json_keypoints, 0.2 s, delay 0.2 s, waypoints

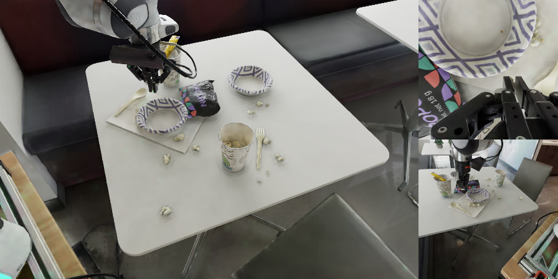R 523 202 74, 0 1 -100, -62 78 1, 10. Camera 185 -433 637, 44 49 -75, 75 -66 0
{"arm": {"points": [523.2, 200.7, 194.0, 532.1, 190.1, 73.9, 513.2, 213.9, 74.2]}}

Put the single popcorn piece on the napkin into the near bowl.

{"arm": {"points": [526.1, 127.1, 163.8, 529.8, 112.3, 43.8, 523.6, 141.5, 43.7]}}
